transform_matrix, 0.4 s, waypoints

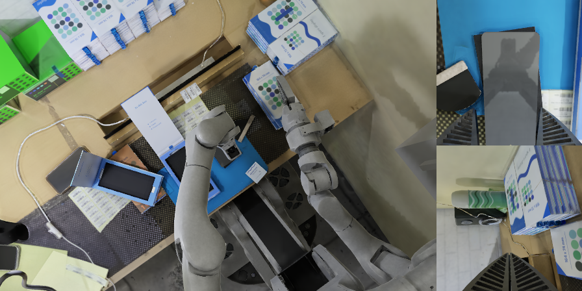R 571 -272 179, 88 -32 -35, -32 12 -94, 0. L 568 -29 32, 11 0 -99, 2 100 0, 79. Camera 393 86 1403, 10 -7 -99, -57 -82 0
right matrix: -0.339 -0.324 0.883 0.571 -0.941 0.120 -0.317 -0.272 -0.003 -0.938 -0.346 0.179; gripper: 0.000
left matrix: -0.994 0.018 0.110 0.568 0.018 1.000 -0.004 -0.029 -0.110 -0.002 -0.994 0.032; gripper: 0.079

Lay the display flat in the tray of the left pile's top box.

left matrix: -0.993 0.018 0.113 0.569 0.018 1.000 -0.001 -0.027 -0.113 0.001 -0.994 0.024; gripper: 0.080
